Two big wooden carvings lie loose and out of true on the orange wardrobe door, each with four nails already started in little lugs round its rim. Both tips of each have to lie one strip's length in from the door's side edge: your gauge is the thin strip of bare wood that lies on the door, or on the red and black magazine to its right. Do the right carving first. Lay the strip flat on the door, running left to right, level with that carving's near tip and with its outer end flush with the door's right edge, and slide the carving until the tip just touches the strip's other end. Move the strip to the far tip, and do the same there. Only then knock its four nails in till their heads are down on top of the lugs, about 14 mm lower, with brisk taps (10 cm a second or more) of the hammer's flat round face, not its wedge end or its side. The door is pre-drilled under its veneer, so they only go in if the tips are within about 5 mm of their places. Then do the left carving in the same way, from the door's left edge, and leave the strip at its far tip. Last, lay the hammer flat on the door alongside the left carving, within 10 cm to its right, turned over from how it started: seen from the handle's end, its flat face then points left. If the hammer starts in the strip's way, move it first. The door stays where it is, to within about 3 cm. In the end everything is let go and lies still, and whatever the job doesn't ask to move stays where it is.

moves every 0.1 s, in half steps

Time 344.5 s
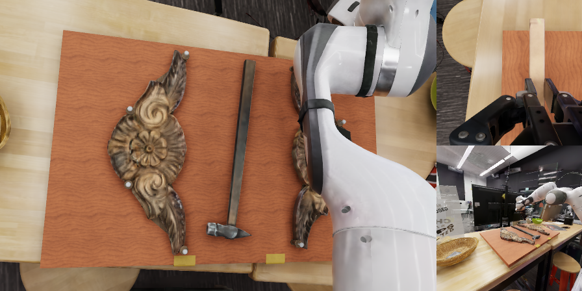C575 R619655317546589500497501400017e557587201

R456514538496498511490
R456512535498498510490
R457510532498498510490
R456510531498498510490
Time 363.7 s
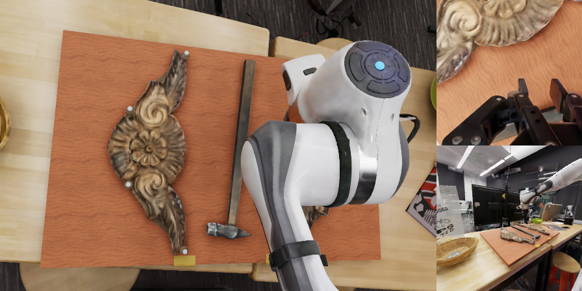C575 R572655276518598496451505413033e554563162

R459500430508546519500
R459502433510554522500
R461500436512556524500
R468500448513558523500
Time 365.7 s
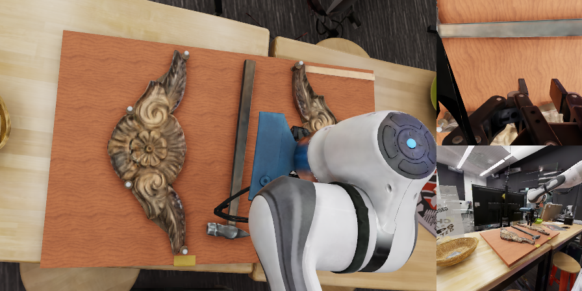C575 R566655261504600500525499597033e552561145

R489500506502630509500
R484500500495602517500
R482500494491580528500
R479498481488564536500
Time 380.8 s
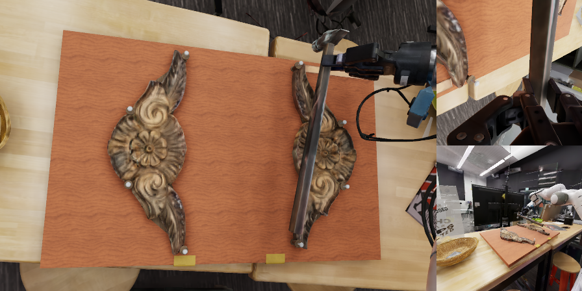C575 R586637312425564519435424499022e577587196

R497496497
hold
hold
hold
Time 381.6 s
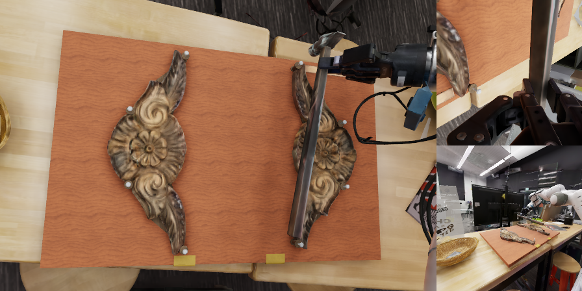C575 R585639311424563517436423505022e577588197

R506606498480498501490
R508612501480498501490
R507558499490498498490
R506504498502498493490
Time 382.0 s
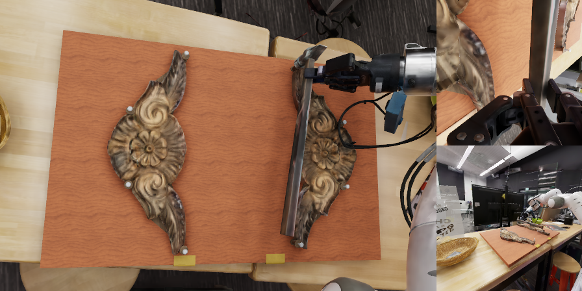C575 R585654311422562511439422512022e579593201

R506448495510498490490
R505418493514498489490
R505460493508498491490
R505516493498498494490
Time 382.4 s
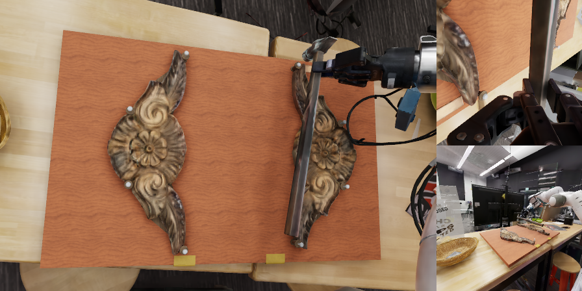C575 R585645311424563514438422508022e578591199

R506574495490498498490
R506608498484498500490
R506548501496498498490
R507476502509498492490
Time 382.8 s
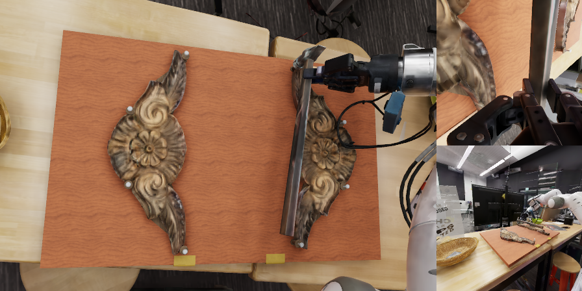C575 R585654311422561511440421511022e579594201

R507404505522498490490
R507366505528498487490
R504394502522500490490
R502438499515500490490
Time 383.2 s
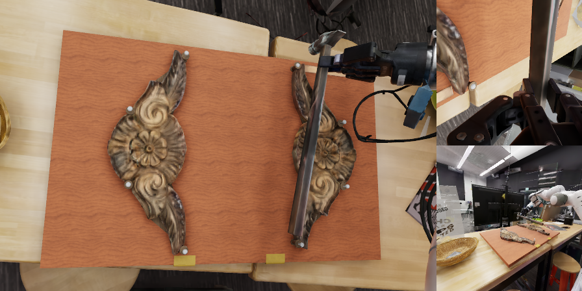C575 R585637312424563517437422503022e579589197

R502484499508500494490
R502510499503500495490
R503518500
R503516500
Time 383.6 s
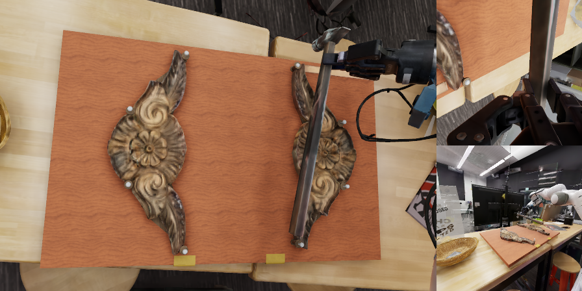C575 R585636312424563518437423503022e578588196

R504512499503498495490
R505506496
R503500495
R502496496
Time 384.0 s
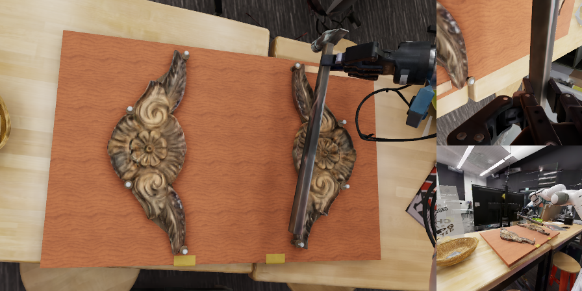C575 R585638312425564518435424501022e578588196

R500496497
R499496498
hold
hold
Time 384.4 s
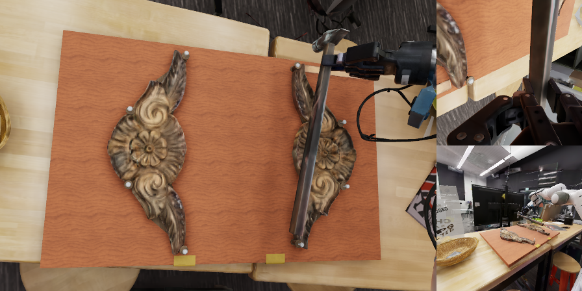C575 R585637312425564518435424501022e578587195

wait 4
R520500476
R539502453500496500490
R552500434500494500490
R560498421500492503490
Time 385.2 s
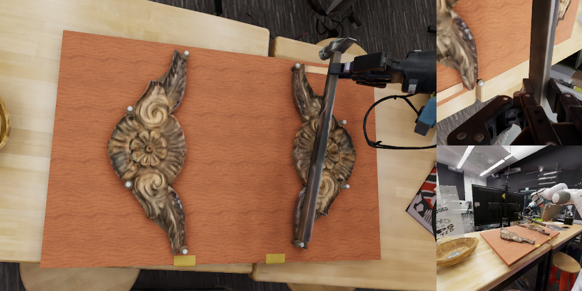C575 R591638307426565518434425500022e579586194

R559494414498490504490
R555494412498488504490
R553496413497488503490
R552496414498488501490
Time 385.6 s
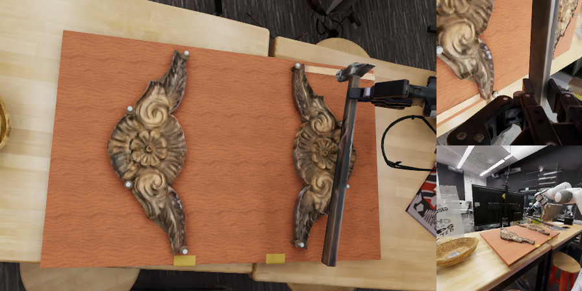C575 R601638296425564515435424497022e583584190

R548496420498488501490
R532494438497490503490
R527494447497492503490
R522494454497492503490
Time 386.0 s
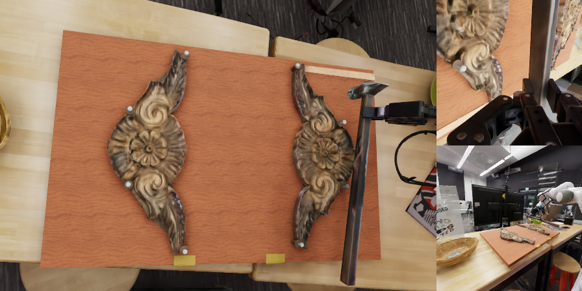C575 R607638287425564513435425495022e585583188

R520496455497492503490
R520494458497492503490
R518494462497494503490
R515494467498494501490
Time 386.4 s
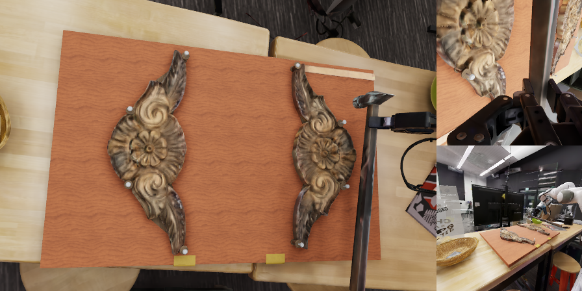C575 R611638283424564511435424494022e586583187

R512492470
R510492471498494501490
R509492470497494503490
R509492472498496504490
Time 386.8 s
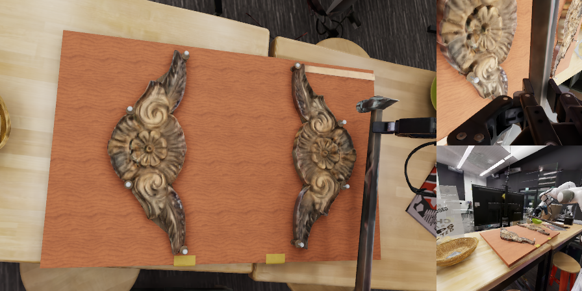C575 R612638281425565511435425493022e586583186

R507494477
R503494482
R499494483
R496492485
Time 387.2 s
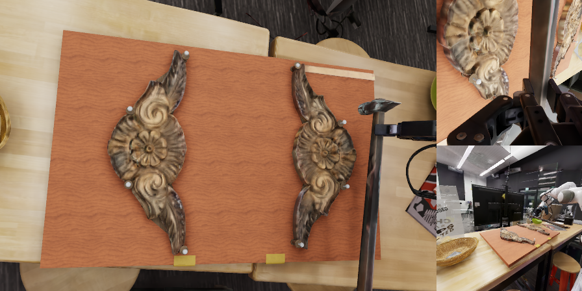C575 R613638280424564511435425493022e587583186

R496492485
R496492485
R498494488
R498496494
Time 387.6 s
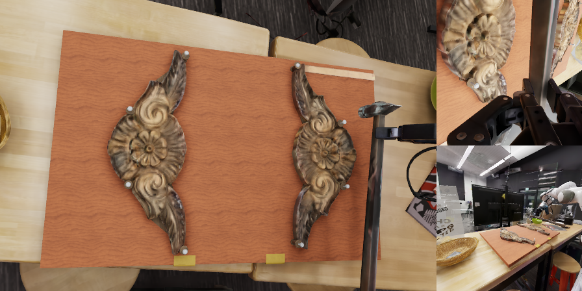C575 R613638278423564509436424493022e587583186

hold
hold
R498500504
R498500504
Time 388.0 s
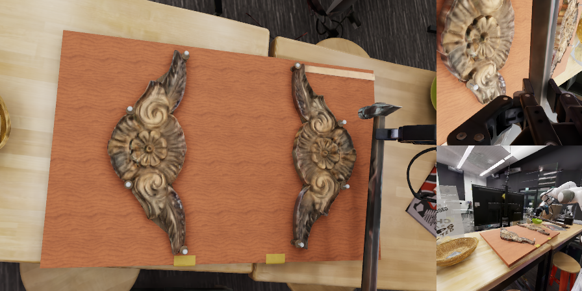C575 R613638278423564509436424493022e587583186

R501500504
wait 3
R502514499493500495490
R501530494485500491490
R502560496481500495490
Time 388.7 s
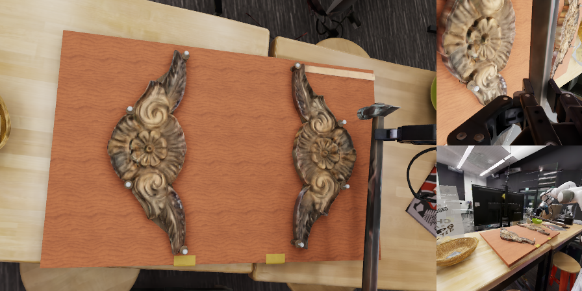C575 R613639277424565507435424494022e587583186

R504586499479500499490
R508606504477500503490
R512616506477502506490
R511566504487502500490
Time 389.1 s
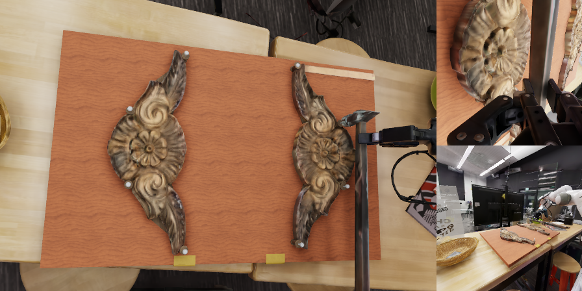C575 R612651277422562502438422500022e588587190

R509512505498502494490
R508454504507500487490
R507420502513502484490
R506462501504502489490
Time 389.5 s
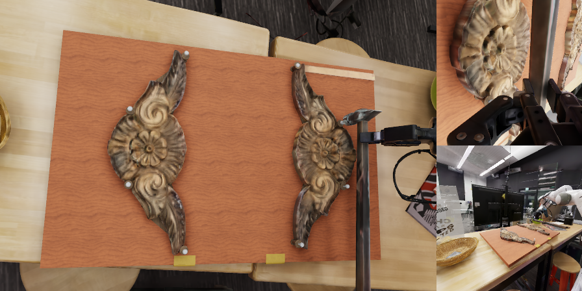C575 R612647277423564503436423498022e588587190

R508518501496502495490
R510576502486502501490
R509612505481502505490
R508554509493502503490
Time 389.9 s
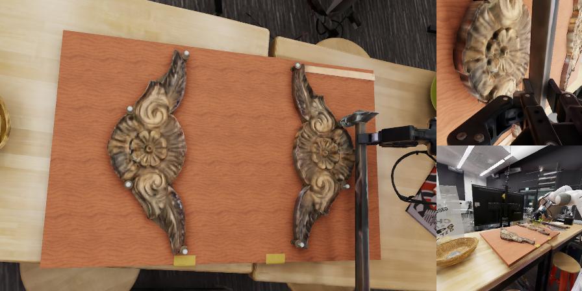C575 R612652277422563501437422501022e588587190

R508480509507502499490
R508408509519502495490
R506366508526502494490
R502388506522502498490
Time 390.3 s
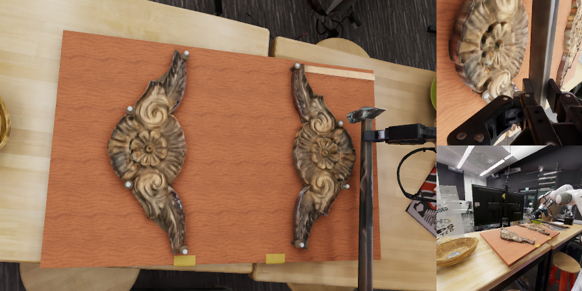C575 R613644278424565505435424496022e588586188

R498430501514502501490
R498472501507502502490
R498498504
R498504504
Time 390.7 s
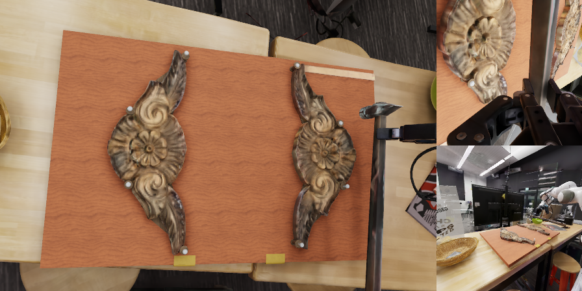C575 R613637278425565507434425493022e587583186

R498504504
R501504504
R501502504
R502502506
